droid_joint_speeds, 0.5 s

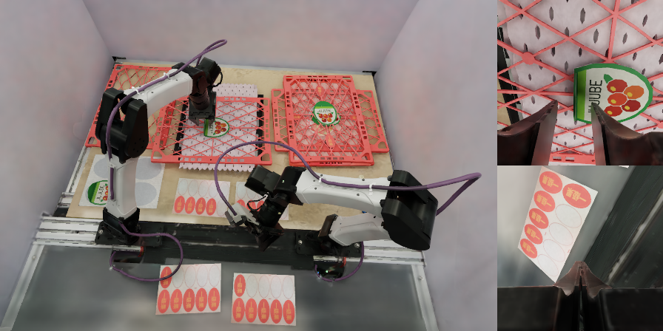R joints 65 72 37 -47 -50 -40, -32 -95 87, -67 40 -63, 74 44 -51, 0. L joints -26 121 99 -54 -9 -28, 397 120 73, 29 3 -96, 5 -100 -2, 37. Camera -180 -47 867, 46 0 -89, 5 -100 2

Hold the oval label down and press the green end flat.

[0.00, 0.00, 0.00, 0.00, 0.00, 0.00, 1.00, 0.11, 0.17, 0.44, -0.52, -0.11, 0.09, 0.50]
